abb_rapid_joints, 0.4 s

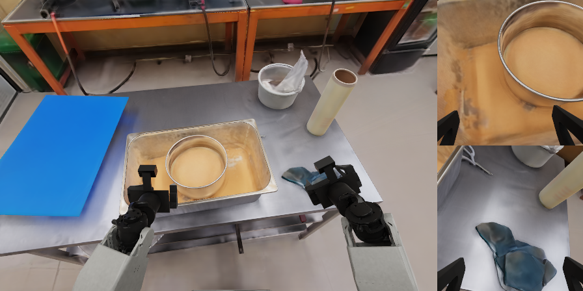R joints 24 -10 -1 130 31 -46 26, 456 -250 241, 81 0 -58, 29 -86 41, 89. L joints -26 22 -4 -128 33 47 -24, 438 248 205, 76 0 -64, -1 -100 -1, 89. Torso joints -111. Base. Head 0 56. Camera 161 59 827, 57 0 -82, 0 -100 -1
T_ROB_R: MoveAbsJ [23.8,-10.4,-0.8,129.8,30.5,-46.3,25.7], vmax, fine, tool0;
T_ROB_R: g_MoveTo 89.1;
T_ROB_L: MoveAbsJ [-25.5,22.1,-4.3,-128.4,32.9,47.3,-24.2], vmax, fine, tool0;
T_ROB_L: g_MoveTo 88.9;
Set_torso [-110.8];
Set_base [0.0,0.0,0.0];
Set_head [0.0,55.5];

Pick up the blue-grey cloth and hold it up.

T_ROB_R: g_MoveTo 89.0;
Set_base [19.1,-3.7,-0.5];
